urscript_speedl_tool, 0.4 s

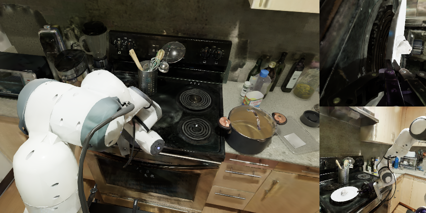R -180 788 713, -52 42 75, -23 -91 35, 4. Camera 877, 0 69 73, 100 -1 0

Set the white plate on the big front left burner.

speedl(in_tool([0.001, 0.001, 0.000, -0.02, -0.01, -0.02]), a=5)
rq_move(255)
